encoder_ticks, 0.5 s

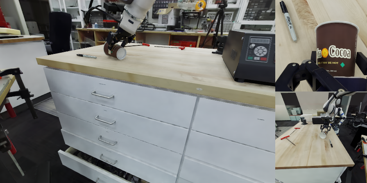R joints -6 37 3 -104 45 116 43, 589 104 55, -16 67 -72, 97 23 0, 72. Camera 321 -570 164, 46 76 -45, 86 -51 2
1974,2466,2077,868,2565,3369,2538,72

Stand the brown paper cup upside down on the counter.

1981,2455,2076,839,2569,3403,2537,72
